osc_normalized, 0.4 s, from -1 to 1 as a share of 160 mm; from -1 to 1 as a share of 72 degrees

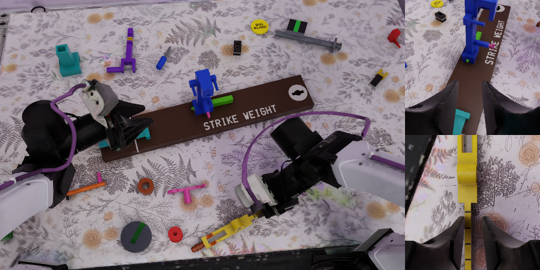R 134 -105 30, -28 66 -69, 91 41 1, 24. L 318 119 145, 49 -87 -11, -87 -49 1, 28. Camera -47 19 813, 42 -2 -91, -7 -100 -1

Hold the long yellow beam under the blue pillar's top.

[-0.006, 0.009, -0.008, 0.000, 0.000, 0.000, 0.45, 0.000, 0.000, 0.000, 0.000, 0.000, 0.000, 0.34]
